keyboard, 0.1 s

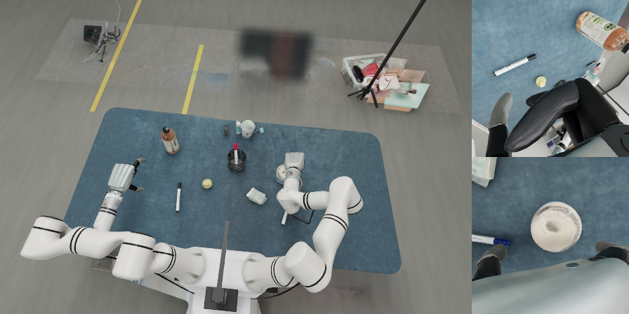R 265 1141 544, -3 100 3, 19 -2 98, 105, tips 1 67 142, -2 163 141, -16 85 90, -29 92 71, -48 91 67. L -362 1035 467, 53 75 38, 8 -49 87, 103, tips 3 70 139, 11 162 138, 21 84 89, 45 91 98, 52 87 60. Camera 1259, 2 88 47, 100 -2 0

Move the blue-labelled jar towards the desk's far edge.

R> a1 f3 w2
